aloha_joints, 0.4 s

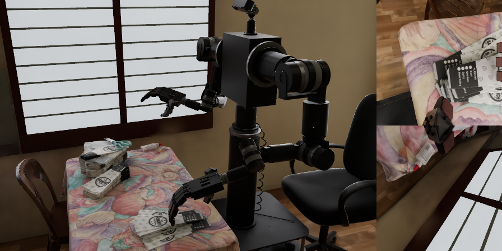R joints 95 -78 -132 -109 -90 86 63, 353 -473 239, 93 1 -38, 1 -100 0, 117, tips -37 84 167, 68 210 227, 65 238 202, 65 257 170. L joints 91 85 83 96 138 31 43, 423 400 76, 16 -81 -56, -72 -48 50, 117, tips -34 -91 164, 55 -218 212, 50 -244 186, 47 -261 153. Camera 947 1677 957, -32 -88 -34, -94 34 0
[1.580, 1.484, 1.448, 1.671, 2.401, 0.548, 0.756, 0.96, -0.034, -0.091, 0.164, 0.055, -0.218, 0.212, 0.050, -0.244, 0.186, 0.047, -0.261, 0.153, 1.659, -1.366, -2.312, -1.895, -1.579, 1.507, 1.095, 1.00, -0.037, 0.084, 0.167, 0.068, 0.210, 0.227, 0.065, 0.238, 0.202, 0.065, 0.257, 0.170]

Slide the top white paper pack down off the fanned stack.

[1.619, 1.428, 1.442, 1.695, 2.342, 0.539, 0.757, 0.96, -0.034, -0.091, 0.164, 0.054, -0.218, 0.212, 0.049, -0.244, 0.186, 0.046, -0.261, 0.153, 1.659, -1.366, -2.312, -1.895, -1.579, 1.507, 1.095, 1.00, -0.037, 0.085, 0.167, 0.068, 0.210, 0.227, 0.065, 0.238, 0.202, 0.065, 0.257, 0.170]
